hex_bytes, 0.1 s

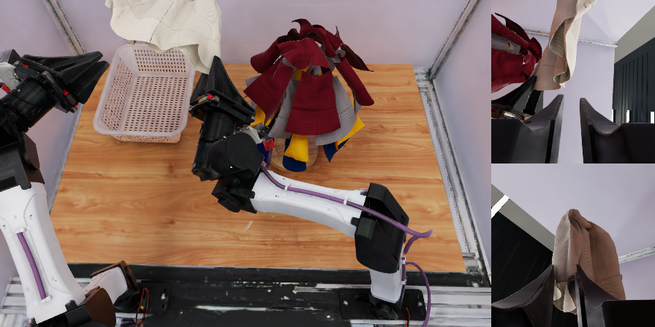R -67 500 486, 19 -17 97, -67 70 25, 20. L -256 442 448, 53 -1 84, -14 -99 8, 17. Camera 962, -2 87 50, 100 2 0

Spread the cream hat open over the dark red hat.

800800800800800800FEB80A7F882A7FE8127FACFA
